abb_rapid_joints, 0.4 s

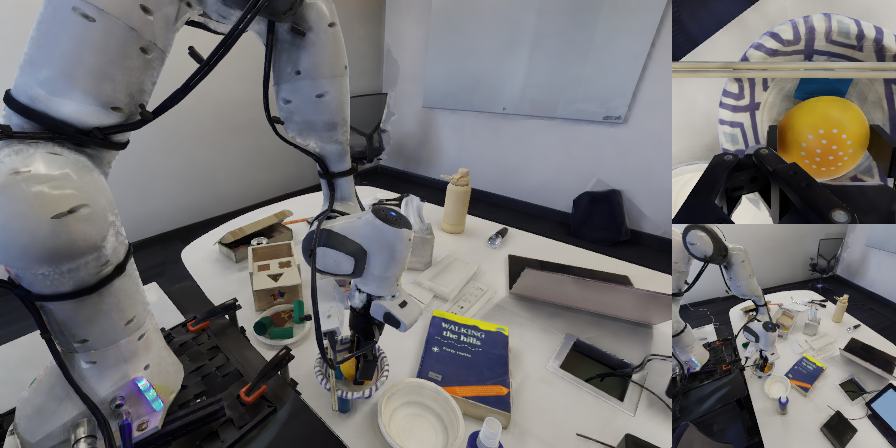R joints -7 34 -12 -144 40 165 -18, 337 -160 85, -14 11 -98, 65 76 0, 71. Camera -11 -470 647, 62 64 -45, 71 -71 -2
MoveAbsJ [-6.8,33.8,-11.9,-143.7,40.4,164.8,-17.8], vmax, fine, tool0;
g_MoveTo 70.6;

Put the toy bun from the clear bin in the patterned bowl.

MoveAbsJ [-6.8,33.9,-11.9,-143.6,40.4,164.8,-17.9], vmax, fine, tool0;
g_MoveTo 83.9;
